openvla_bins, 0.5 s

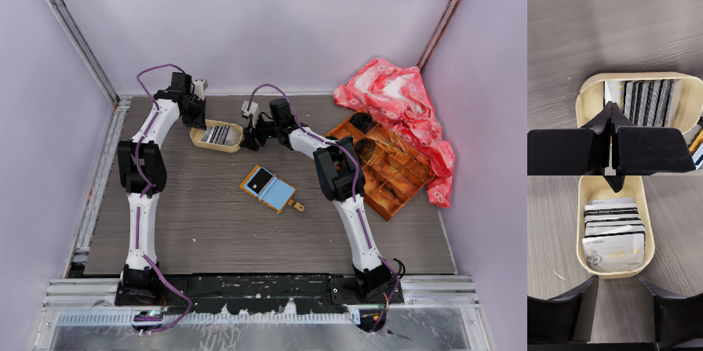R -69 -132 1135, -88 -1 47, 27 -84 48, 50. L -215 -178 1153, 27 1 96, 96 9 -27, 0. Camera 966, -2 -49 -87

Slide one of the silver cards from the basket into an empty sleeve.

128 128 128 128 128 128 143 127 128 129 128 127 127 1
